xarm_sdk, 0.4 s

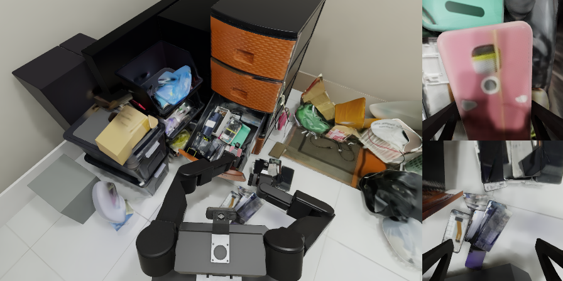R 401 -232 299, 30 -8 -95, -26 -97 0, 94. L 594 -84 228, 48 -17 -86, -45 -89 -7, 80. Camera -103 17 1449, 57 3 -82, 4 -100 -1
right.set_servo_cartesian([401.4, -231.8, 298.8, -179.9, -17.8, -14.8])
right.set_gripper_position(801)
left.set_servo_cartesian([594.2, -83.6, 227.7, -175.1, -30.1, -29.4])
left.set_gripper_position(680)

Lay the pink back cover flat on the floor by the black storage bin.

right.set_servo_cartesian([401.6, -231.6, 299.0, -179.9, -17.9, -14.8])
left.set_servo_cartesian([590.0, -85.7, 272.4, -183.7, -30.9, -27.5])
left.set_gripper_position(512)
